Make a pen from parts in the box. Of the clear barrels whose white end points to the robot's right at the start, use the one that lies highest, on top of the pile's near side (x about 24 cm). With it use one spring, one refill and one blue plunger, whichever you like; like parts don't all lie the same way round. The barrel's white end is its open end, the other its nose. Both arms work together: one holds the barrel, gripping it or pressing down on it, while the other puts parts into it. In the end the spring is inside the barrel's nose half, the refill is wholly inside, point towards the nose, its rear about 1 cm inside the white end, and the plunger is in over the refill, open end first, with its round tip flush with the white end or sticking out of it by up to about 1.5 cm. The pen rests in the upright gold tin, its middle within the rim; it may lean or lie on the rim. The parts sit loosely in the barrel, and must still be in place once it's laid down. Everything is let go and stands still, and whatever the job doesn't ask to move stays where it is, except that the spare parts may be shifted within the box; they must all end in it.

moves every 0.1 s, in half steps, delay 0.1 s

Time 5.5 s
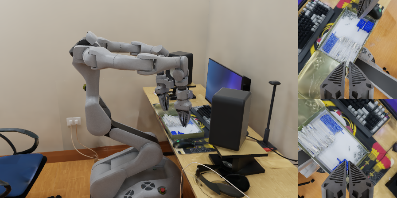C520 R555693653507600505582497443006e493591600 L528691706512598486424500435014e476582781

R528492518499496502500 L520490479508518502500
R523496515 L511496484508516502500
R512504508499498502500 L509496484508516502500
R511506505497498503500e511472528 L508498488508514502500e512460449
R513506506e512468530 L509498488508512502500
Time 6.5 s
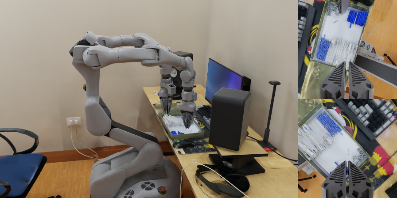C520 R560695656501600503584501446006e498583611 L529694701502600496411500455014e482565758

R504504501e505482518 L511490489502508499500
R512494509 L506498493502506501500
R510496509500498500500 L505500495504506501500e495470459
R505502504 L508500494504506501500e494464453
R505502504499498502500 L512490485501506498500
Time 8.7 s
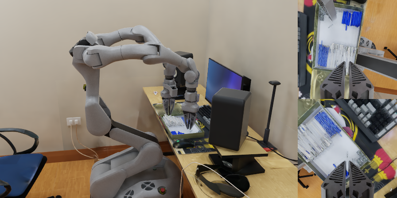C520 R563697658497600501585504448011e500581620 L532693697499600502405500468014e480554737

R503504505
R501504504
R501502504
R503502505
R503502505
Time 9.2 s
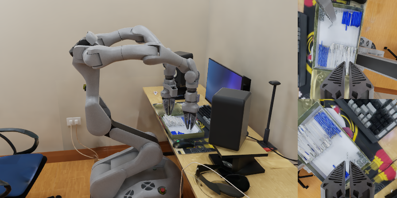C520 R563698659497600501585504448013e500582621 L532693697499600502405500468014e480554736

R501502504
R501502504
R503502505
R503502505
R503502505
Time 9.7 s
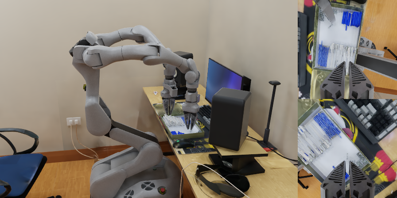C520 R564699659497600501585504448013e501583622 L532693697499600502405500468014e480554736

R503504505
R503504505
R501502502e500492508
R501502502e500492506
R506496508
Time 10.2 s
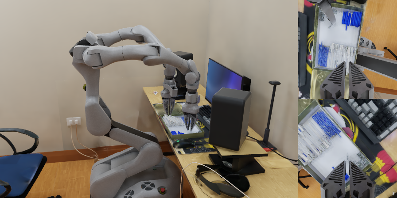C520 R564700659496600501585504448013e501583624 L532693697499600502405500468014e480554736

R504498509
R502502507
R502504509
R500504508
R500504506
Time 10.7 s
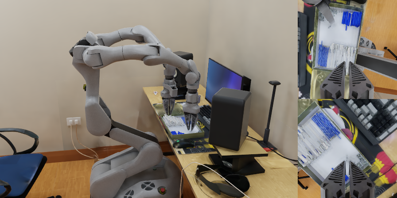C520 R565700660497600501585503448013e501583625 L532693697499600502405500468014e480554736

R501502504
R501502504
R501502504
R499504504
R499506502
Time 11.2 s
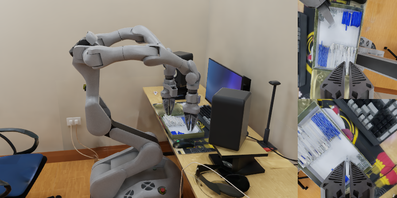C520 R565701661497600501585503448013e501584626 L532693697499600502405500468014e480554736

R501506502
R501504502
R501504502
R501504502
R501504502
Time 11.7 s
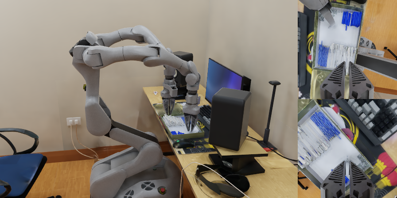C520 R565703661497600501585504448013e501585626 L532693697499600502405500468014e480554736

R501504502
hold
R501502502
R502504501
R502504501
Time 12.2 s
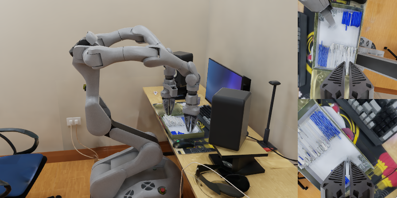C520 R565704661496600501585504448013e501586626 L532693697499600502405500468014e480554736

R504504501
R504504501
R501504502
R501504502
R500500500
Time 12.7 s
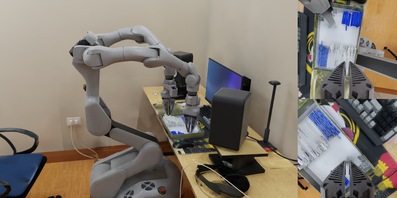C520 R565704661496600501585504448013e501586626 L532693697499600502405500468014e480554736

hold
R500498500
R500496500
R499494502
R499496502
R500496500
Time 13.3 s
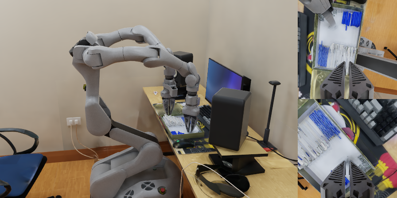C520 R565704661497600501586504449013e501586626 L532693697499600502405500468014e480554736

hold
R502496501
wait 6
L496506499500502500500
R499500502 L495510496500506500500
L494514498502508501500
R499502502 L493516502502508501500
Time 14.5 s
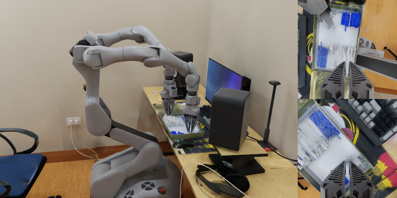C520 R565704661497600501586503448013e501586626 L531694696499600501405500470014e480554736

L494512500
L495512503
L497514503502504501500
L499514504
L497514503
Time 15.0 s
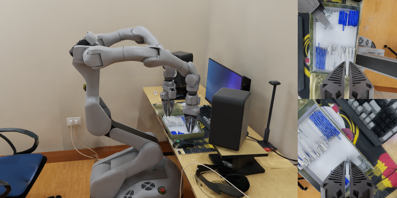C520 R565704661497600501586503448013e501586626 L531696695499600502404500473014e480555736

L501512504
L501512504
L503510505
L502510507
L502510507
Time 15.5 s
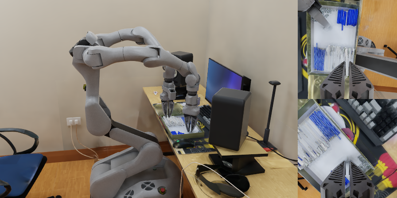C520 R565704661497600501586503448013e501586626 L530698695499600502404499473014e481556735

R500502500 L502510507
L503510505
L503510505
L503510505
L502510507
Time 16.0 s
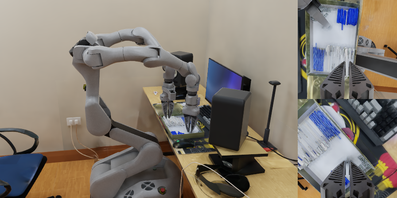C520 R565704661497600501585504448013e501586626 L530699695499600502404499473014e481557735

L502510507
R502502501 L502510507
L503508505
L503506505
L503506505
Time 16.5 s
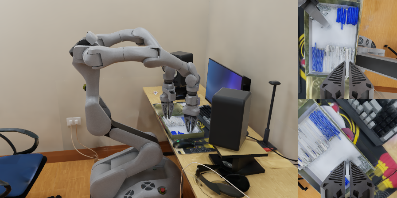C520 R565704661497600501585504448013e501586626 L530700695499600502404499473014e481558735

L502506507
L502506507
L501502504
L501502502
hold
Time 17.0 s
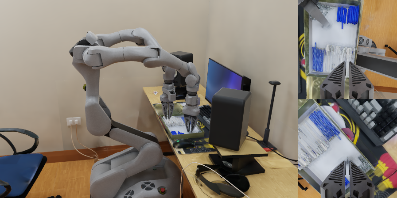C520 R565704661497600502585504448013e501586626 L530700695499600502404500473014e481558735

hold
hold
hold
R500500500500502500495 L500500500500502500487
R500500500500502500495 L500500500500502500487
R498500499499502502495
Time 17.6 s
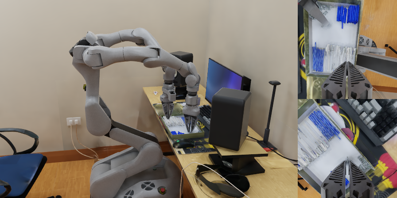C520 R565705661497600502585504448009e501586626 L531701696499600502403500474001e481558735

R498500499499500502495
R499500498500500500495
R499500496
hold
hold
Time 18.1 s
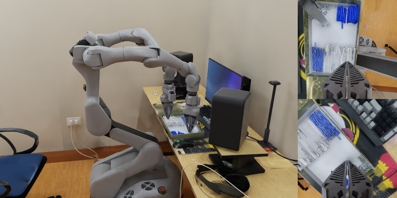C520 R565704661497600502585504448003e501587626 L530701696499600502403500474000e481559734

R500500500500500500508
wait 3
L499496502500502515514
L499494504500504531512
L505496497499506535511
L501504490496506536500
L498510485496504522500
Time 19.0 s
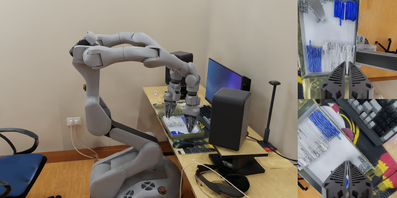C520 R565704661497600502585504448003e501586626 L530699698479598503405481477011e481566724

L492516483498502508500e494550476
L492516492
L494512498
L496510501
L496510499
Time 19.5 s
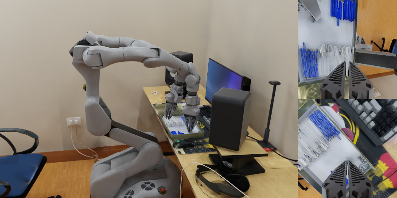C520 R565704661497600502585504448003e501586626 L529701697474596503406475479012e480577718

L496510499
L496510499
L498506499
L498504499
L498504499
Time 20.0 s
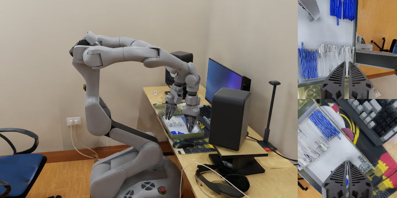C520 R565704661497600502585504448003e501586626 L529702697474596503405475479012e480577718

L498504499
L498504499
L500500500
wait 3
L500502500500500500488
L500502500500500500488
L502502501500500500493
L500502500500500500494
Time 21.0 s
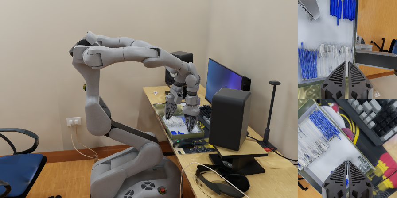C520 R565704661497600502585504448003e501586626 L528702696473596502406474479007e480577718

L500502500501500498494
hold
hold
hold
hold
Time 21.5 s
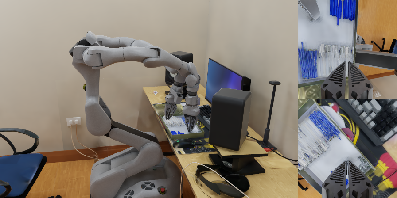C520 R565704661497600502585504448003e501586626 L529702696474596503406475479007e480576719

L500496500496500501494
L500490500492500500494
L498486499492500500494
L498482499492500498494
L498488499
L496492501
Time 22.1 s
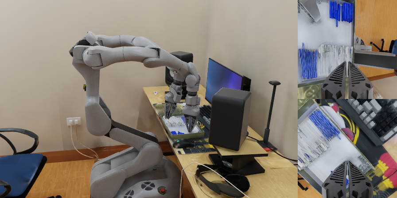C520 R565704661497600502585504448003e501586626 L528701696474597498405474481007e482572724

L496500499
L496502499
hold
hold
hold
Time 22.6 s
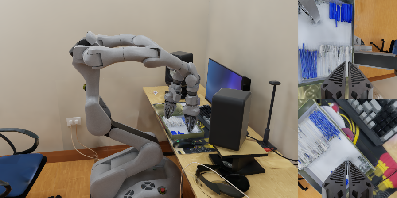C520 R565704661497600502585504448003e501586626 L528701696475597497405475481007e482570726

hold
L498502499
hold
L498504499
L498504499
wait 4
L499504498499500502514
L497508495499500502506
L500508494
L504504495
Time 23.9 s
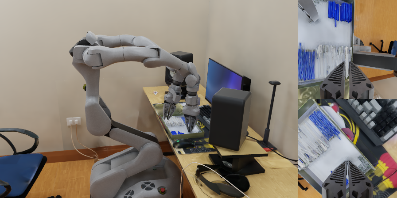C520 R565704661497600502585504448003e501586626 L526702695473596497406473480014e482571725

L504500499
L504500501
L506500502
L506498502
L506498502
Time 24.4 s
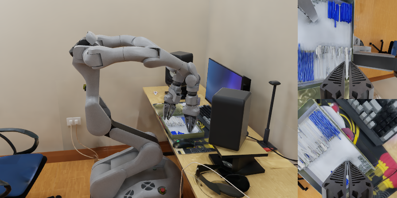C520 R565704661497600502585504448003e501586626 L526702695473596497406473480013e482572725

hold
hold
hold
hold
hold
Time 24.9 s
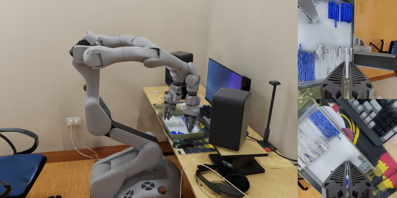C520 R565704661497600502585504448003e501586626 L527702695474596497406474481013e482572724

hold
L502500501501500498487
L502498501501500498487
L500498500500500500493
L499498498499500502493
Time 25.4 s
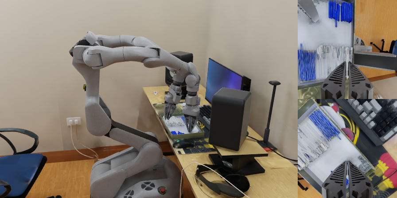C520 R565704661497600502585504448003e501586626 L527702695475597497405474481008e482572725

L501500498500500500493
hold
hold
hold
hold
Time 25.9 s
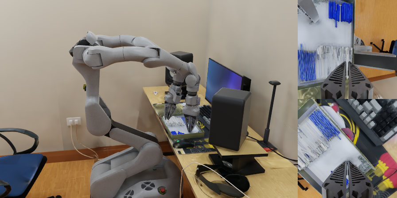C520 R565704661497600502585504448003e501586626 L527702695475597497405475481008e481570726

R498482499 L502474499502500486493
R496462499 L504450499506500471493
R493450504499494498500 L508434508506500462493
R491446512497488495500 L511436513502500461493
R491456516498484493500 L509456519494500469493
R495464519498482493500 L507476521485500477493
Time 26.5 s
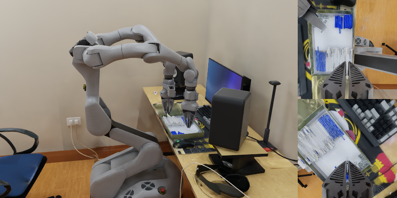C520 R562696663498600500588502453003e501579623 L530692694500600499402500481008e480553741

R495474517500484494500 L504486516482498483493
R499476520500482492500 L504486509480498482493
R497476520498480491500 L506488510479500480493
R499478518498482493500 L502490507481500485493e479512592
R499478520500482494500 L505490512480500484493e472520594
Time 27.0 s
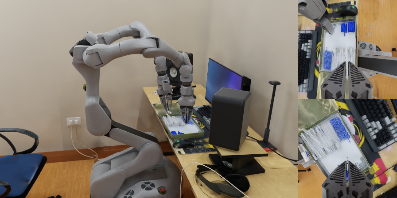C520 R560691667502600499594497466003e500572621 L532688697518597484403514480008e475550764

R496478522500480494500 L505494512476500481493
R496482515500484494500 L499496512481500485493
R498482516498484493500 L500492508482498483493
R497480518498482491500 L506492510481498478493
R498482516498484493500 L502494509484498483493
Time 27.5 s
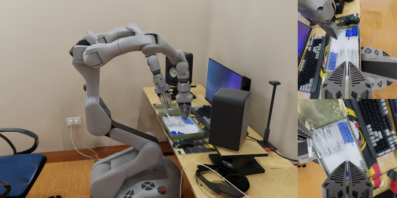C520 R558687671507600499598493480003e499567620 L534685699533589469406527477008e468554784

R498480516498484493500 L502492509484496481493
R497480520498480491500 L505492512484494477493
R497482518500482494500e496490493 L497496510486496482493
R498482516500484494500 L500494508489492480493
R490480520498482493500 L504490509490490475493
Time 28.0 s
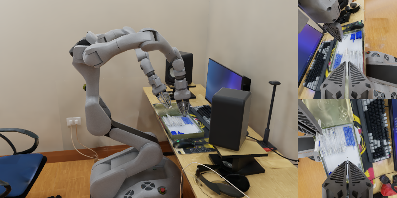C520 R556683675512599498599488495003e498563619 L537682702550577460414540470008e459562797

R493482519498484493500 L498496508493492481493
R498480522500484494500 L498496508497488482493
R498478524500480492500 L504494509498484477493e499548510
R495480519500482494500 L494502507501488482493e500546506
R495480517498484493500 L492508508502486484493
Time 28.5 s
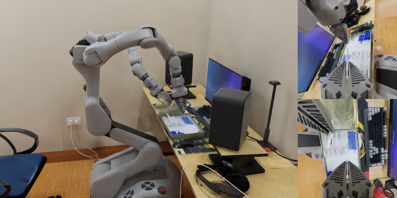C520 R554679680517599499598483509003e497559619 L539679705568564464427556460008e457571801

R495478519498482493500 L497502510505484481493
R495482519500484494500 L491506502504488486493
R495482519500482494500 L492506500506486487493
R495480519498480493500 L496502505507480481493
R495482517498484493500 L490508499506486487493e478636504
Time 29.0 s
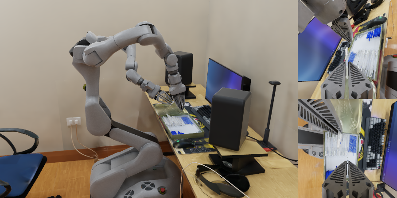C520 R552675684522598500595479523003e495555618 L543675709583551478445569453008e461583798

R493484517498484493500e497492497 L473536509506486493493
R495482519500484494500e497494495 L473540515508484494493
R490480520499484496500 L469546514508482494493e412698474
R496486515499490496500 L464548509506486500493e431644473
R496486515501492496500 L464550503504488501493e445610466
